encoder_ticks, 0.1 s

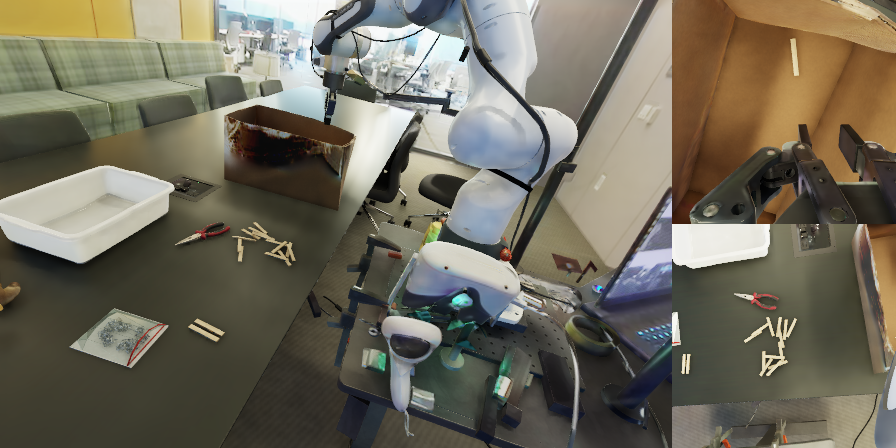R joints -44 38 4 -79 -2 119 -68, 550 -480 308, 0 1 -100, -47 88 1, 27. Camera 89 662 599, 25 -82 -51, -91 -38 16
1548,2481,2090,1151,2020,3397,1272,27

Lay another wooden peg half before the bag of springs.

1549,2477,2087,1145,2017,3399,1271,27
